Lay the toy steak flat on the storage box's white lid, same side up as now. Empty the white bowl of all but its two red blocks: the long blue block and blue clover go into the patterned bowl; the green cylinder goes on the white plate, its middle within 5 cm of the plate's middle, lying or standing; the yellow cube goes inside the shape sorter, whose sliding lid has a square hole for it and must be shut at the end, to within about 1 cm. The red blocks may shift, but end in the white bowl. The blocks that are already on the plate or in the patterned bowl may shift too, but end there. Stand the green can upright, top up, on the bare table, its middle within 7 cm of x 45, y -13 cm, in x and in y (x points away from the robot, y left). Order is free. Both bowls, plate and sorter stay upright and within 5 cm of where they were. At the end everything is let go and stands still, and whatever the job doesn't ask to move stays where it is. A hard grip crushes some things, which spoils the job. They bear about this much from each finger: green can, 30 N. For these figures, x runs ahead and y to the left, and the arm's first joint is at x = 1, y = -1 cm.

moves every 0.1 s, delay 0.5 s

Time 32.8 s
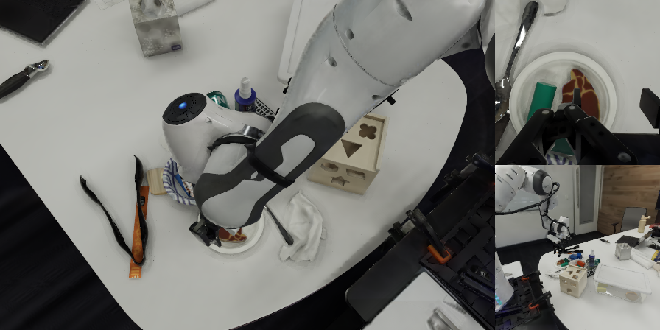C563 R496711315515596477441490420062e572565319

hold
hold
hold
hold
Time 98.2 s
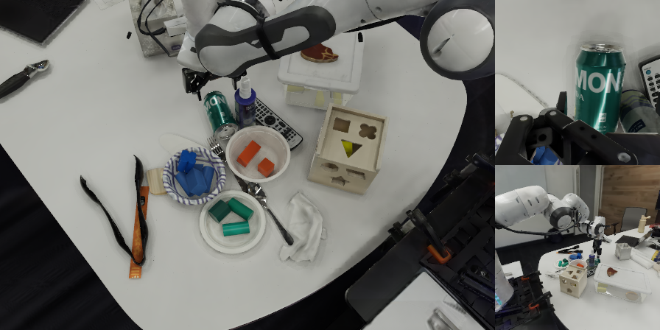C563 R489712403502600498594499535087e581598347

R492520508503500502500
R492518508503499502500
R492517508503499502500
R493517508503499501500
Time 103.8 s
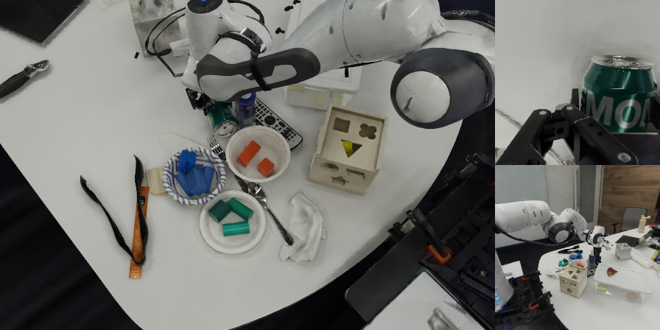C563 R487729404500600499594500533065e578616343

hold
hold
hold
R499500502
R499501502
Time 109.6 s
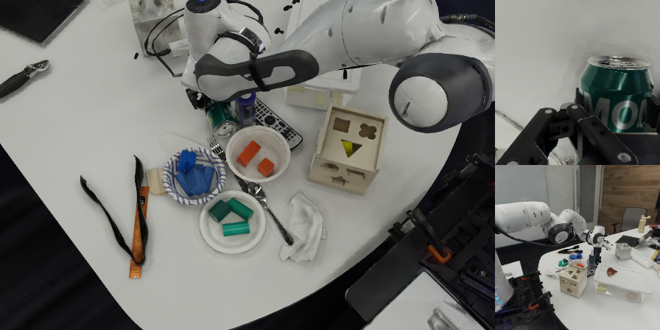C563 R487729404501600499594500534058e578617342

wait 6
R498487497
R497475495
R494454492
R494436489
R495423485
R498418481
R503418478
R507420477497500498500
R514424477495506497500
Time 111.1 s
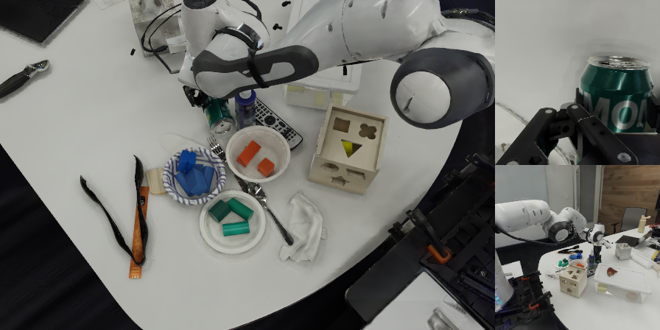C563 R486726404500600500594500534058e577615342

R521428478494511496500
R529441480492517495500
R534453483491521495500
R537467485490524495500
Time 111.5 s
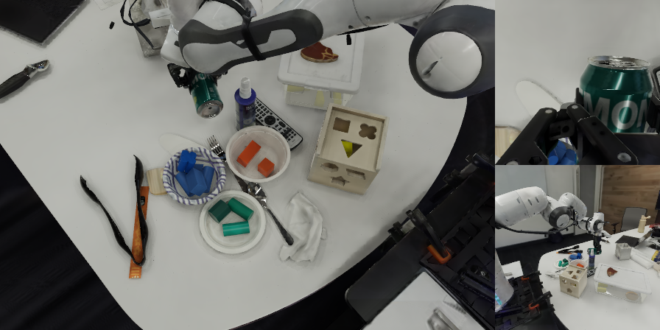C563 R480702403498600502594501534058e577597343

R538476487490525495500
R538482487490526495500
R537483487490526495500
R536482487490526495500
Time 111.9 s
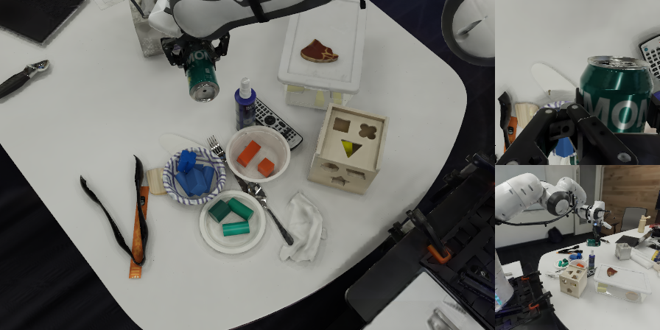C563 R481683399500600497598501522058e580583343

R536481487490525494500
R536481488490525494500
R536481488490525493500
R536482488491525493500
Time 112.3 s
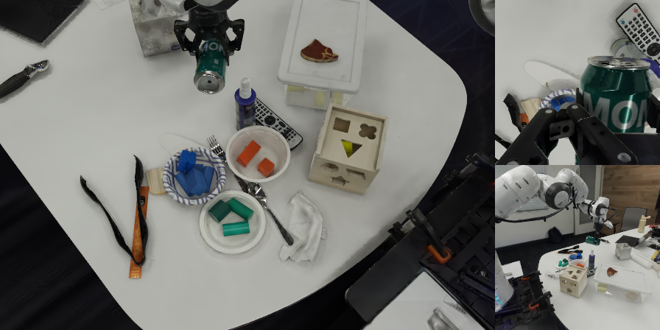C563 R488677399501599488600499499058e584576344

R537482489491525492500
R537483489491525491500
R538483489491525491500
R537484489491524491500
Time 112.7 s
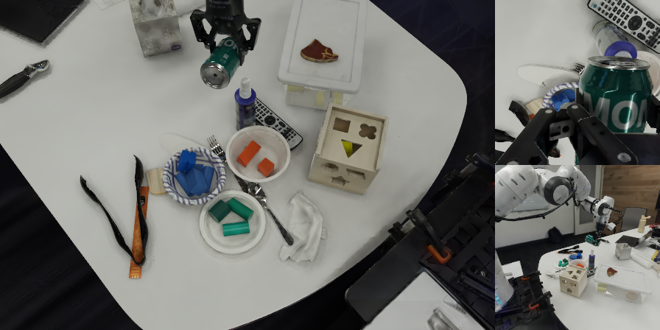C563 R497674398500597477595493470058e589571347

R538484489491524490500
R538485489490524490500
R537485489490524489500
R537486490490524489500
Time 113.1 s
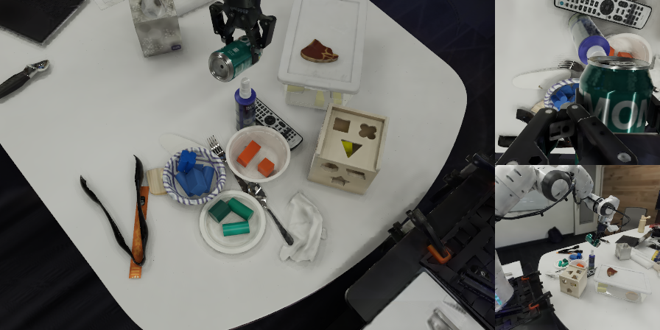C563 R505671397499594467583483447058e594568348

R537487490490523488500
R536487489490523488500
R536487489490523488500
R536488488489523488500
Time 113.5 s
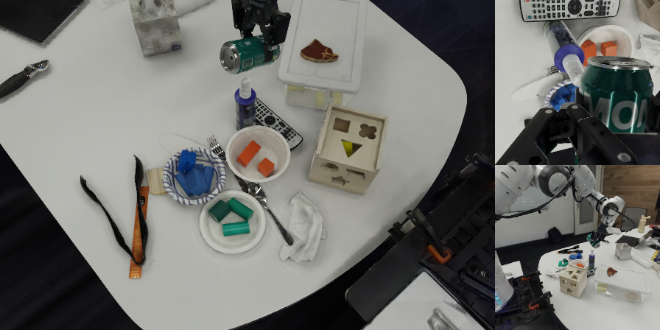C563 R513669396497591458565470430058e598564349

R536488488489522487500
R536489489489522487500
R535489489488521486500
R535489488488521486500
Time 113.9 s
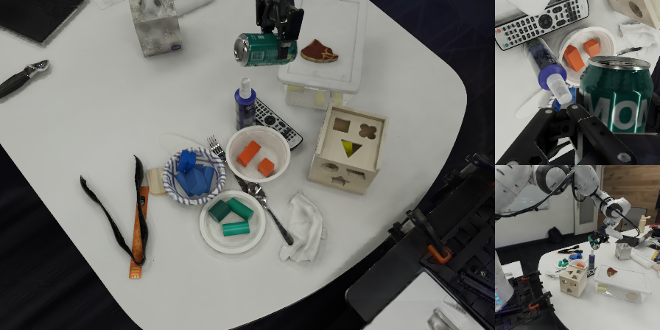C563 R521667396494586450543456421058e602562350

R534490488488521486500
R534491489487521486500
R534491489487521486500
R534491489487520485500
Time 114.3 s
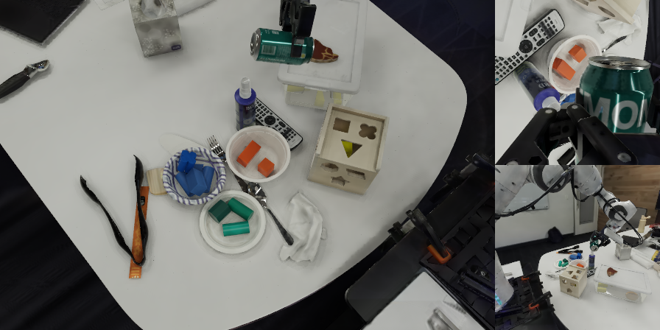C563 R530666395491581442518444419058e606561351

R533492489486520485500
R532492488486519485500
R532493488485519485500
R531495488485519485500
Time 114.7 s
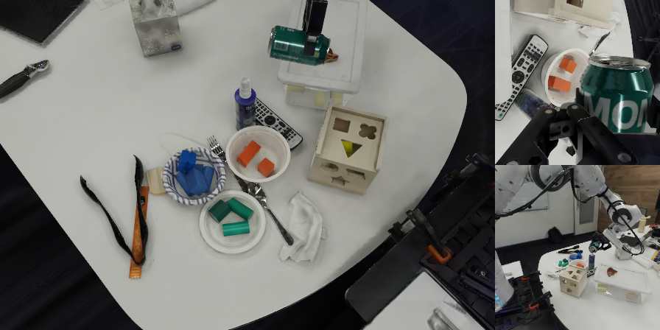C563 R538666395487574434492433426058e609561353

R531496489484519485500
R530497489484518485500
R530498490483518484500
R529500490482518484500
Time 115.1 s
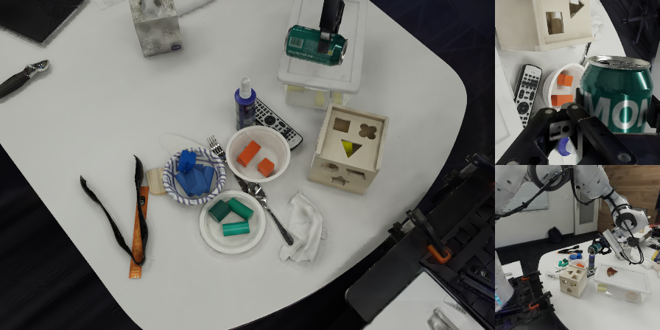C563 R546665394483567428471427438058e612561354

R528501491482517484500
R527502491482517485500
R527502491481517485500
R526502491481516485500
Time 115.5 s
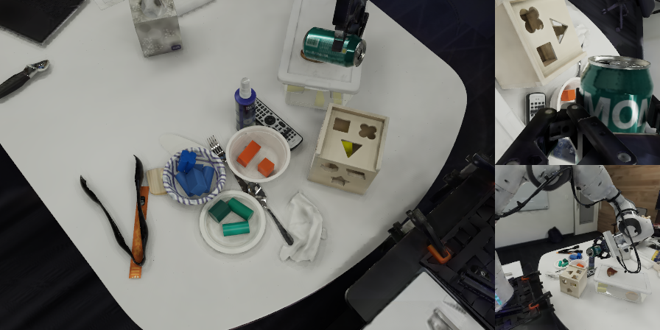C563 R555665393476558422448425460058e616561356

R526502491480516485500
R526503491480516485500
R526503492479516485500
R526504492479515485500
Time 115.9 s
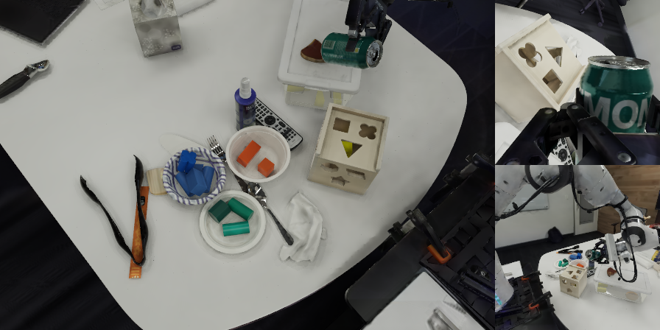C563 R564666393470549418432429483058e620564358

R525503492478515485500
R525504492478514485500
R524504492478514485500
R524505493478514486500
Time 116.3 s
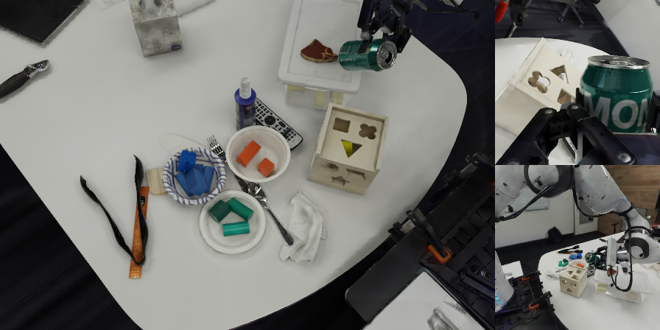C563 R570668392463540416422437504058e623566361

R524505493477514486500
R524508493477514486500
R524511493476514486500
R521519493478512487500
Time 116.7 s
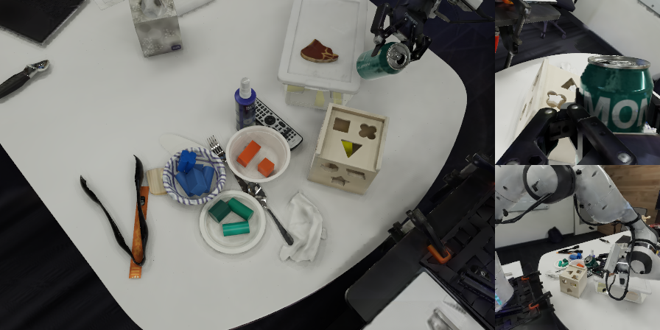C563 R579671392453529416417455531058e627571364

R519526493479511489500
R513534493484508492500
R509539495488505495500
R504529497492502497500
